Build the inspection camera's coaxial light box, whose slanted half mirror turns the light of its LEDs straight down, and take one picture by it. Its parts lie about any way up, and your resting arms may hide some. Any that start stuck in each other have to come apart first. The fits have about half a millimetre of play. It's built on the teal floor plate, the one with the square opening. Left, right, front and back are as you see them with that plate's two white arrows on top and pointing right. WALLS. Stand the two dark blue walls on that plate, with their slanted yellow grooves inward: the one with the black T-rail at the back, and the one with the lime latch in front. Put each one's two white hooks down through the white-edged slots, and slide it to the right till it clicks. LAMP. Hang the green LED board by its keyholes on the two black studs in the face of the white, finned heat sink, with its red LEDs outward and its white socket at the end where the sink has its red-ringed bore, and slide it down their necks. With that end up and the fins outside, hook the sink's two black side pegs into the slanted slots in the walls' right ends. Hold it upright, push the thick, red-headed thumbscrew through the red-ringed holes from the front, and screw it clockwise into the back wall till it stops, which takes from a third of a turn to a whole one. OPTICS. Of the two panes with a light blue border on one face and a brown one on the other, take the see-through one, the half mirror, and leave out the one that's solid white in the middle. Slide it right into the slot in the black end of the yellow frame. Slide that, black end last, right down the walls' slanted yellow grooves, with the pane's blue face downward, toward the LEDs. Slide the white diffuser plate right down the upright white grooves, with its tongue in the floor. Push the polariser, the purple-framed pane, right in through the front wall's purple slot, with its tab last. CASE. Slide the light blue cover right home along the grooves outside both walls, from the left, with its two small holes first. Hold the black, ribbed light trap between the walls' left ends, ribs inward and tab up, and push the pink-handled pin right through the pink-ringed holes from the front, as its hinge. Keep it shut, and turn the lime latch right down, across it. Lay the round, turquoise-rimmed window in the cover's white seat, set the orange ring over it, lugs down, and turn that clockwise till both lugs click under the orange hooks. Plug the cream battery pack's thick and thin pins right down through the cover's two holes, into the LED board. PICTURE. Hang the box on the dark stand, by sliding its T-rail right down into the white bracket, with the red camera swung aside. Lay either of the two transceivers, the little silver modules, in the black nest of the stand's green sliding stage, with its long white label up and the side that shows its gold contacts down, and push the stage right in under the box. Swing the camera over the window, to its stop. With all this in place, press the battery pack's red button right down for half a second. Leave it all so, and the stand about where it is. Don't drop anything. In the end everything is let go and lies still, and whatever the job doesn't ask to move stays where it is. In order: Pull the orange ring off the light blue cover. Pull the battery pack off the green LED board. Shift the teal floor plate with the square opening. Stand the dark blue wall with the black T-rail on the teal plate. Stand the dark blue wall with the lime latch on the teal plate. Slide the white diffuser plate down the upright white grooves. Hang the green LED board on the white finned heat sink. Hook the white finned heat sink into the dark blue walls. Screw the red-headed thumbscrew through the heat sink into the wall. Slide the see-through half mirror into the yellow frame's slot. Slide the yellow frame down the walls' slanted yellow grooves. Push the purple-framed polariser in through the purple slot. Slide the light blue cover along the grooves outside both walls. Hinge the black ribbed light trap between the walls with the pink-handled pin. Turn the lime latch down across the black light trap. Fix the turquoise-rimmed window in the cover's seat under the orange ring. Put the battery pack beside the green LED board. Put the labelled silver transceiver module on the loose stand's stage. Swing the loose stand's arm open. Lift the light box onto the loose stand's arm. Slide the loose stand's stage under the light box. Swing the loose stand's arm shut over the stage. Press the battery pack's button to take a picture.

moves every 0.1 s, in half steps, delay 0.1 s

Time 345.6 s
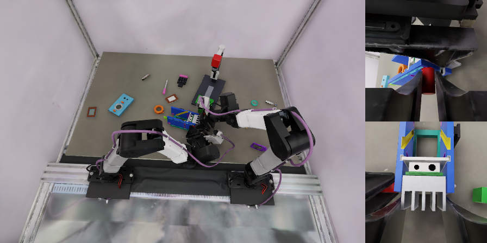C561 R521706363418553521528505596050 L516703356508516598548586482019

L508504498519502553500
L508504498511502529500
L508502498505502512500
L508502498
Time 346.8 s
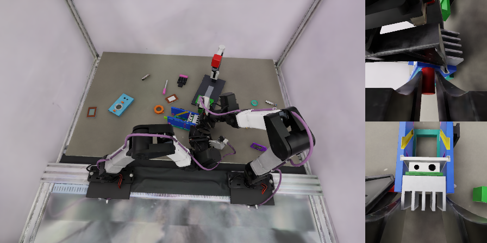C561 R521706363418554521528505596050 L517704356506510599530595488019

L506502498
L506502498498504498527
L506500498498504498527
L504502498498502498522
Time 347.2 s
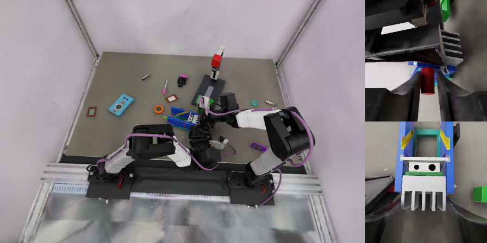C561 R521706363418554521528505596050 L518703355507510599532594488044

L494504504
L488502507
L488502507500498506500
R500498502500500498490 L488498505491498482500
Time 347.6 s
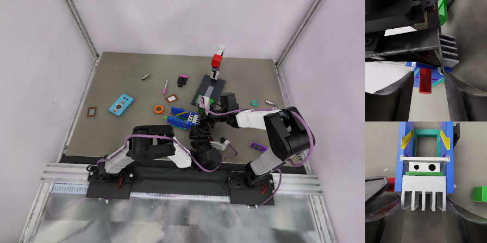C561 R521706363418554521528505596050 L519704354508511599534593487046

L488496505482500457500
L488492505475498433500
L488478507472498415500
L486476509470496407500
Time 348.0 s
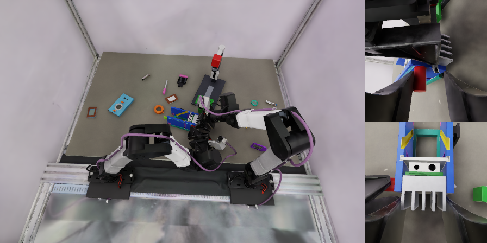C561 R521706363418554521528505596050 L518704354513518598553582478046

L484486509468496407500
L484496507468496409500
L488496505466498408500
L490496504468498405500
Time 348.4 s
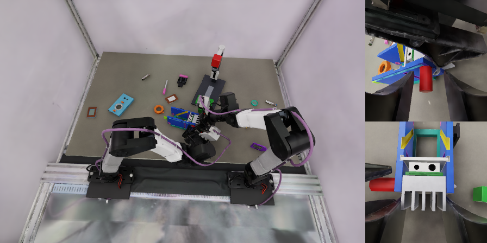C561 R521706363418554521528506596050 L516704355520526595581550469046

L496490506467498401500
L504482506469496397500
L508480506469498395500
L510476506469498393500
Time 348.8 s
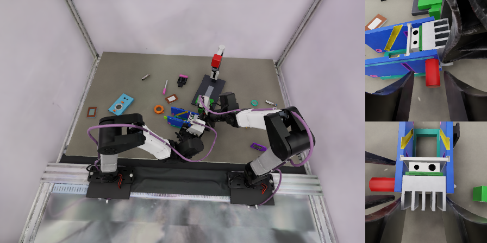C561 R521706363419554521529506596050 L513706355529531591594509467046

L510476506469498393500
L512472505471498391500
L514468505471498391500
L512468507473496391500
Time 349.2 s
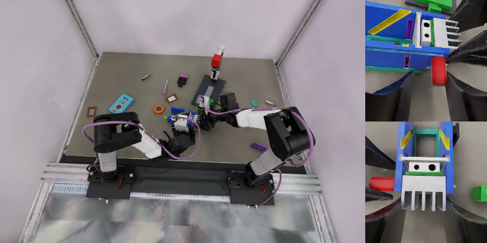C561 R521706363419554521529506596050 L513708355542530586588462471046

L510472510473496393500
L510478506480498421500
L506476504489500446500
L502472504497500470500
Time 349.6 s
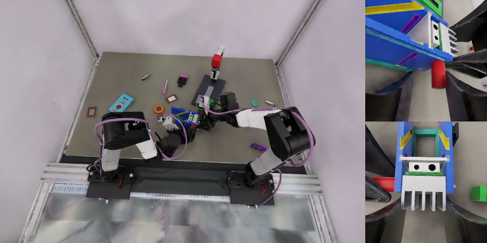C561 R521706363419555522529505596050 L514708355549523584567429480046

L500476504501500480500
L496486504502500490500
L492490504502498494500
L492496504
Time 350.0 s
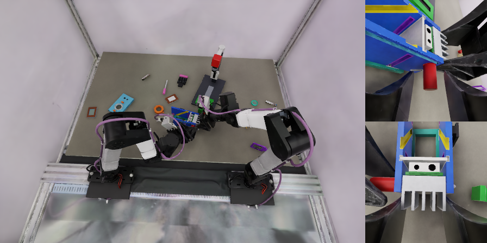C561 R521706363419555522529505596050 L515705355551519584561424480046

L494498502
hold
hold
hold
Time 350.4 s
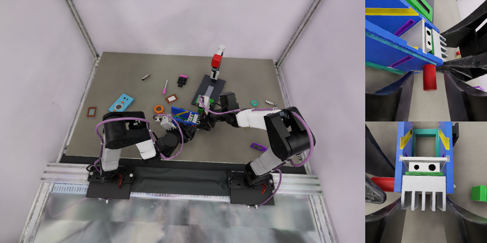C561 R521706363419555522529505596050 L514704355551518584560423480046

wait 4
L498502502500500502495
L498502502500500502495
L498502502500500502492
L500502500500500502492
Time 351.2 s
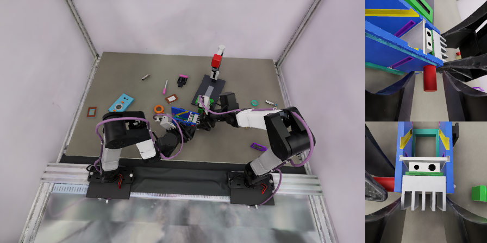C561 R521706363419555522529505596050 L514704356551518584560423480041

L500502498500500502492
L500502498500500502492
L500502498500500502492
L500502498500500502492
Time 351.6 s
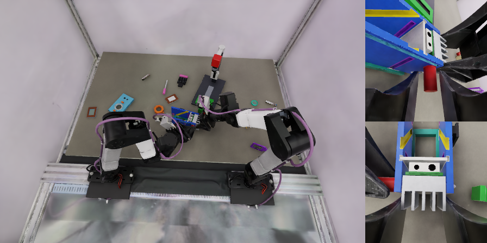C561 R521706363419555522529505596050 L514704356551518584560423480029

L500502498500500502492
L500502498500500502492
L500502498500500502492
L500504500500500502492
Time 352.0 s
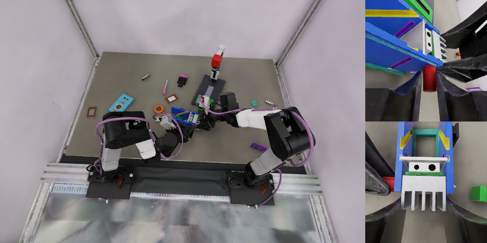C561 R521706363419555522529505596050 L514704356551517584560423480019

L498506500500500502492
L498506500500500502495
L500504500500500502495
L498504500500500502506
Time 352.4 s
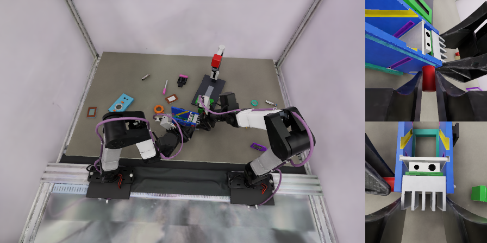C561 R521706363419555522529505596050 L514704356551517584560423480019

L498504500
L500504500
L498504500
L500504500
L500504500
L502502502500498502500
L504502506500494502500
L506500504505494522500
L506500506512496539500
L504498504517496555500
R496498494 L500498502519498565500
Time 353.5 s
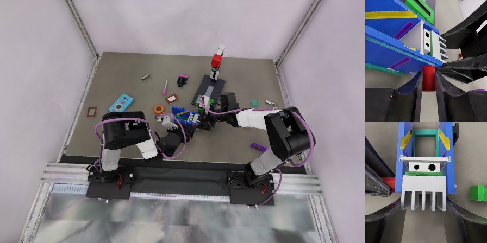C561 R522706364419555522529504596050 L515704356547519586569431478019

R496500494 L500498502519500569500
R496500494 L502498502519500569500
R496500494 L502498500519502571500
R496500494 L502498500519502571500
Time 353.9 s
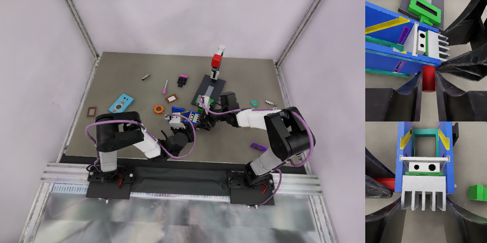C561 R522706364420555523529503596050 L515704357539524589586458473019

R496498492 L502498498519502571500
R496498492 L502498498517502571500
R496498492 L502498498517502571500
R496498494 L504498498519502571500
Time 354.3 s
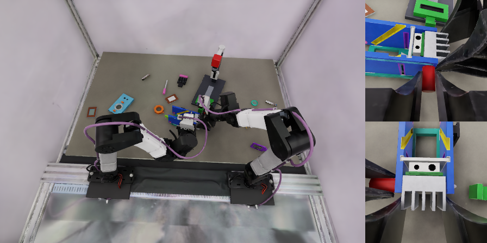C561 R522706364420555523530505595050 L516703357531527591595490471020

R498500494 L502500498514502551500
R498500496 L502498500509502532500
R498500496 L502498500503502514500
L502496500500502506500
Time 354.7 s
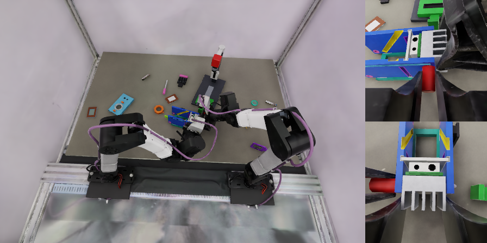C561 R521706364419555522530505595050 L516703356526527593595512470019

L504496500
L506496500
L506496500
L506496500
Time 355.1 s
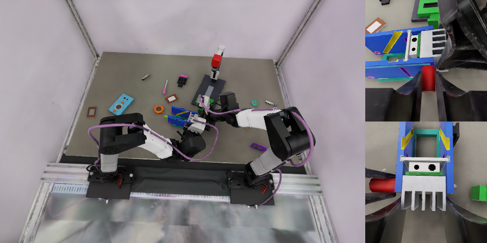C561 R521706364419555522530505595050 L515703356526528593594515469019

L506496500
L506496500
L506496500
L506496500
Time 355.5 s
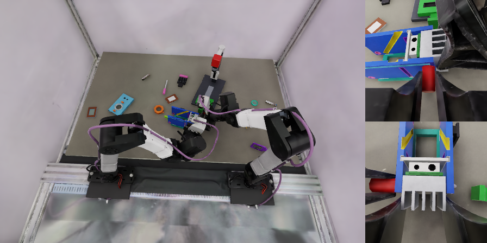C561 R521706364419555522529505595050 L515703356526528593594515469019

L506496500
L506496500505500512500
L508496500509500530500
L508498500516500543500
L506498502521500553500
L506496502521500555500
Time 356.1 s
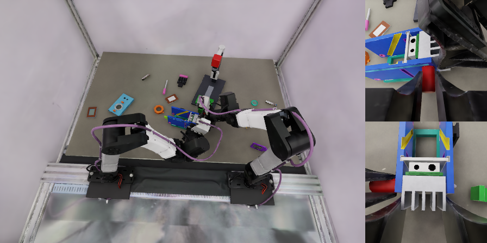C561 R521706364419555522529504596050 L516704356521527594590533471018

L506496502521502555500
L506494502521502557500
L506494500519502557500
L506494500514502541500
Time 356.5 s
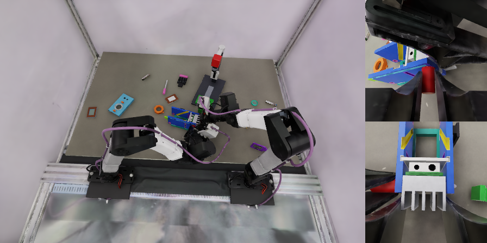C561 R522706363419555522528504596050 L516704356514524596577559474019

L506494500509502526500
L506494500505502512500
L506494500
L506494500
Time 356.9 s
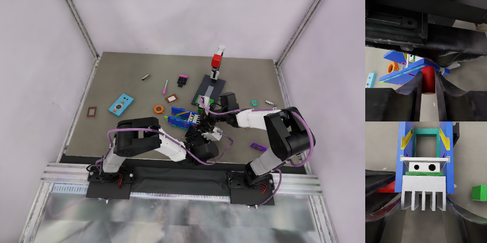C561 R521706363419554522529505596050 L516704356512523597569568475019

L506494500
L506494500
L506494500
L506494500
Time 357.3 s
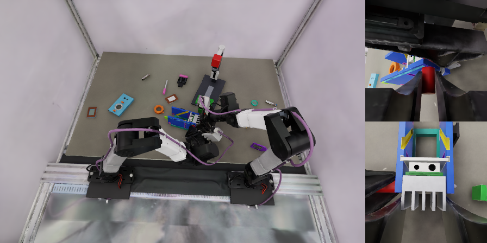C561 R521706363419554522529505596050 L516704356512522597568570476019

L506494500502500494500
L506494500502500494500
L506494500502500494500
L506494500500500492500
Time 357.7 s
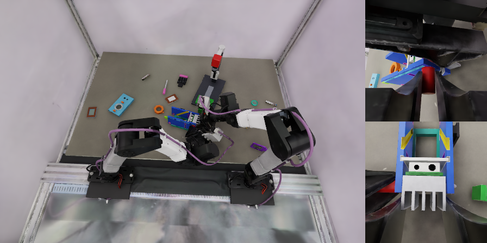C561 R521706363419554522529505596050 L516704356512522597567570476019

L506494500500500492500
L506494500500500492500
L506496500500500494525
L506496500500500494525
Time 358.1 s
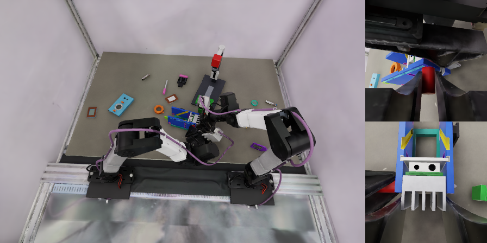C561 R521706363419554521529506596050 L516703356512521597568569477023

L504498500500500496520
R504504504 L492504500
R504504506 L490506502
R504504506 L490506502
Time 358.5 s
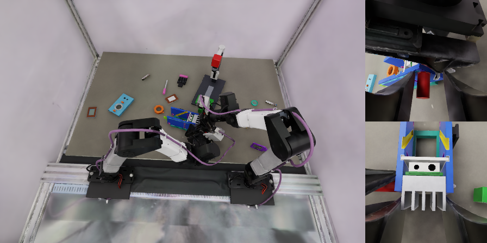C561 R521705363418553521528506596050 L518702356513520597571567476043

R504504506 L490506500
R504504506 L487502487
R504504506 L483496473
R506508508502496496490 L478492465
R507512512504492496490 L478486461
R509514514504490498490 L476478465
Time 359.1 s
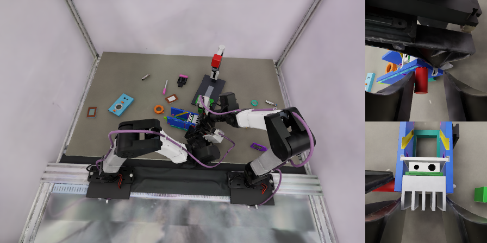C561 R521706363418554520527506596050 L518704352515522596569567474043

R509516512502492500490 L475476479502496502500
R506514506 L475474485504494502500
R508510506 L477474487504494502500
R506508504 L477472485506494504500
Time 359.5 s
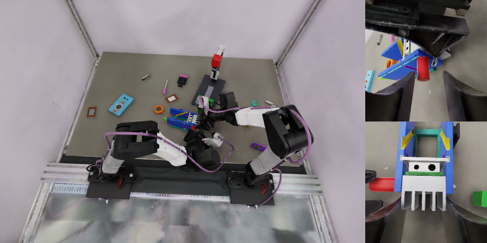C561 R521706363418554517523504597050 L516704349514524596570567473043

R506508504 L481470481506496504500
R506508504 L483466481506496502500
R506508504 L485466489506496500500
R506508502 L488468495506494500500
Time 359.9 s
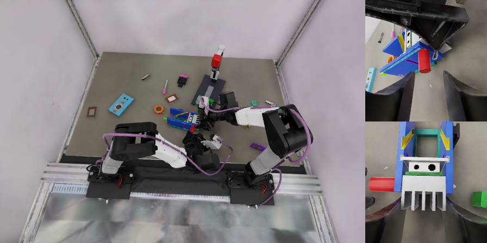C561 R521706364417553517522504597050 L515703346515524596569567472043

R504508502 L488470499508494500500
R504508500 L488472501508494502500
R504506500 L488474501508496502500
R504506500 L488474501508496502500
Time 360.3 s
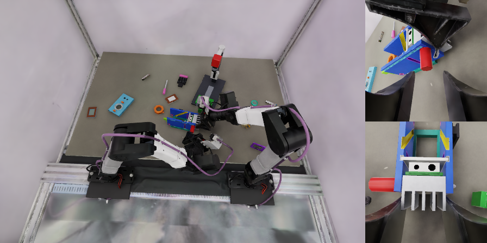C561 R521706364417553516522504598050 L515703346514524596569567474043

R504506500 L492476500506496502500
R504506500 L494482500
R504506500 L496490500
R504506500
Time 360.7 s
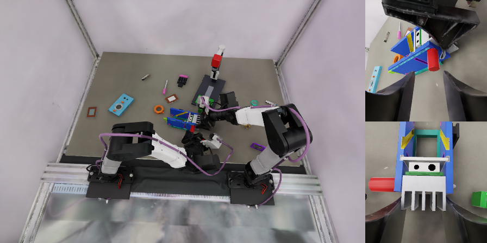C561 R521706364417553516522504598050 L514699346512521597569568477043

R504506500
R504506500
R504506500
R504506500
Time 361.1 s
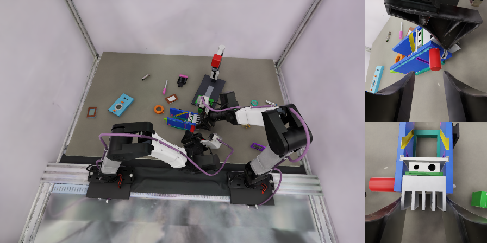C561 R521706364417553516522504598050 L513699347512521597569569477043

R504506500
R504506500498502496530 L502502500500502498523
R504506500500502496530 L502502500500502498523
R502504500500502498526 L502502500500502498517
hold
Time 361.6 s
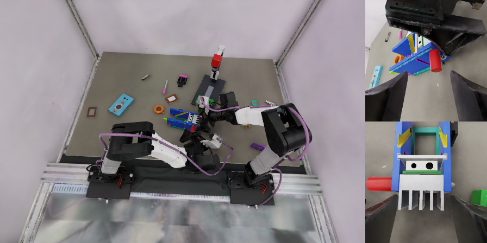C561 R521708364418554517523504597078 L514699347512521597570567477066

R498496498 L498504498
R498496496 L496504498
R498496496 L496504498
R498496496 L496504500
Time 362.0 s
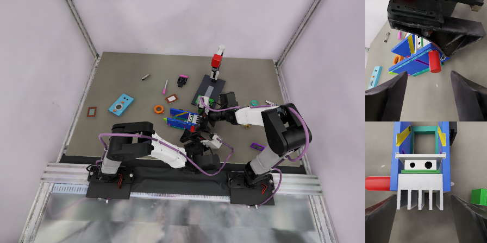C561 R521708364418554517523504597078 L514699346512520597570568477066

R498498496
R498498496
R498498496
R508480496
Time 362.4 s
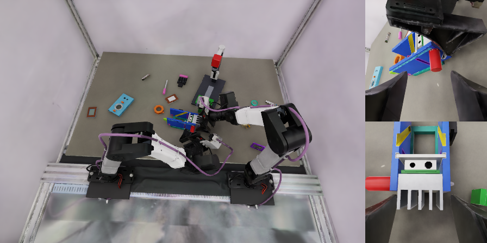C561 R522707364418554518523504597078 L514699346512520597569568477066

R518462493
R528448491498500500500
R534440490
R538448492494508496500
R540454494490514494500
